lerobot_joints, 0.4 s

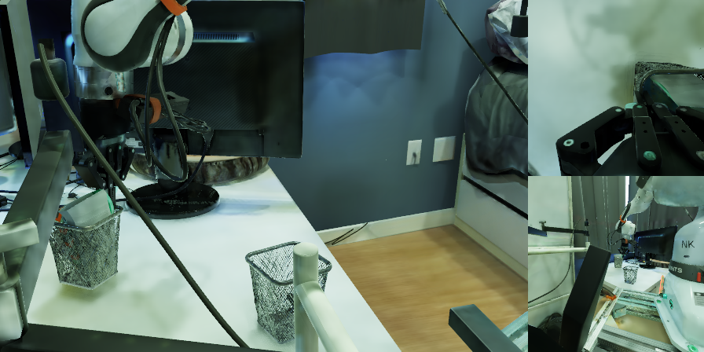R joints 16 46 15 -85 -5 129 2, 618 359 141, -6 11 -99, -48 87 12, 4. Camera -189 719 514, 71 -60 -36, -65 -76 0
{"j1.pos": 16.3, "j2.pos": 45.8, "j3.pos": 14.9, "j4.pos": -84.9, "j5.pos": -5.1, "j6.pos": 129.4, "j7.pos": 1.7, "grip.pos": 5}

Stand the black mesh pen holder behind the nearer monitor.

{"j1.pos": 8.0, "j2.pos": 45.3, "j3.pos": 13.2, "j4.pos": -85.1, "j5.pos": -4.2, "j6.pos": 128.2, "j7.pos": -8.4, "grip.pos": 0}
